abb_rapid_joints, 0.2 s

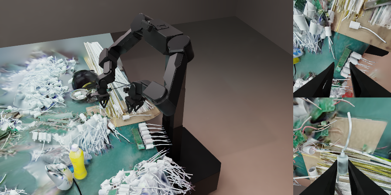R joints -34 31 69 -106 -63 -68 67, 456 -128 55, 6 14 -99, -6 -99 -14, 25. L joints 70 -44 -113 131 47 17 -68, 378 133 155, 19 -10 -98, -97 -16 -18, 39. Torso joints 40. Base. Camera 999 1410 1217, -40 -72 -56, -87 49 0
T_ROB_R: MoveAbsJ [-33.6,31.3,68.9,-106.4,-63.4,-67.9,67.2], vmax, fine, tool0;
T_ROB_R: g_MoveTo 25.0;
T_ROB_L: MoveAbsJ [69.6,-44.1,-113.0,130.9,47.3,17.0,-68.4], vmax, fine, tool0;
T_ROB_L: g_MoveTo 38.8;
Set_torso [40.1];
Set_base [0.0,0.0,0.0];

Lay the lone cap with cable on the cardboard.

T_ROB_R: MoveAbsJ [-33.1,30.9,68.7,-105.6,-63.4,-67.2,66.5], vmax, fine, tool0;
T_ROB_R: g_MoveTo 19.1;
T_ROB_L: g_MoveTo 39.9;
